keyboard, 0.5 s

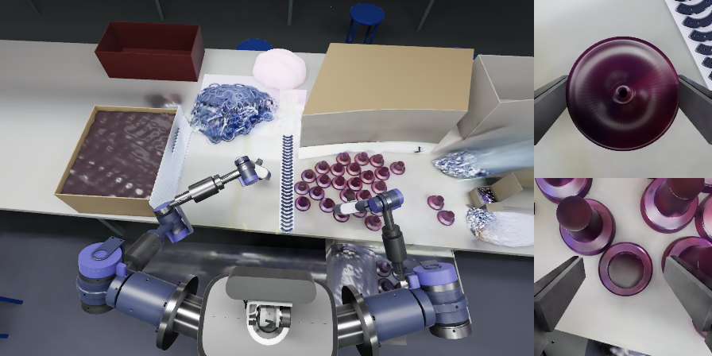R 361 1230 548, -8 92 38, 98 1 18, 63. L -29 1244 737, 20 91 37, 88 0 -48, 78. Camera 1314, 1 87 50, 100 -1 0

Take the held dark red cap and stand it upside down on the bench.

R> d3 f41 w1 L> a2 f22 w4 x5
